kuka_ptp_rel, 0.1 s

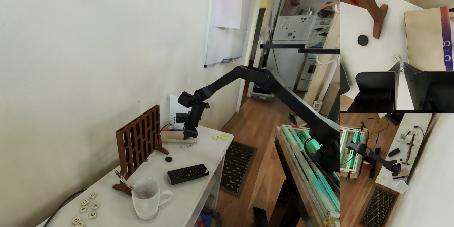R joints -19 146 106 -37 -12 -31, 504 -134 51, 28 12 -95, 24 -97 -5, 8. Camera 330 565 502, 32 -86 -41, -94 -35 1

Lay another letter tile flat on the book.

PTP_REL {A1 0.38, A2 -0.01, A3 0.00, A4 -0.41, A5 1.46, A6 5.00}
GRIP(8.7)
